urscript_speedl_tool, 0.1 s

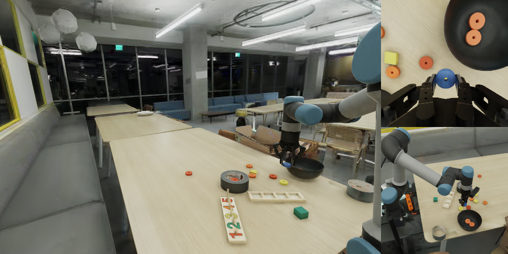R 443 377 808, 0 100 0, 91 0 -41, 34. Camera 477, -1 24 97, 100 3 0

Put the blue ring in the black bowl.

speedl(in_tool([0.210, 0.205, -0.049, -0.02, 0.01, 0.36]), a=5)
rq_move(254)
